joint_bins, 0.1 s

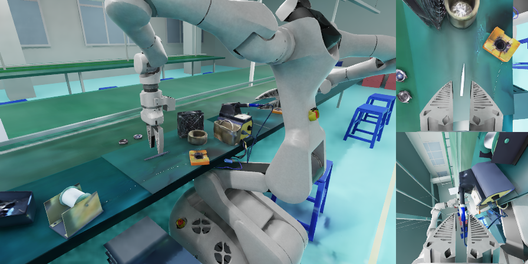R joints -160 -31 55 -134 128 -67 23, 160 -148 188, 48 86 -17, -27 -4 -96, 35. L joints -70 65 158 -132 -28 41 -52, 376 290 44, 0 -1 -100, -99 12 0, 56. Camera -287 745 462, 62 -67 -40, -73 -69 1

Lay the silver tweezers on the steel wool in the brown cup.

128 128 129 128 128 128 129 77 128 128 128 128 128 128 128 121
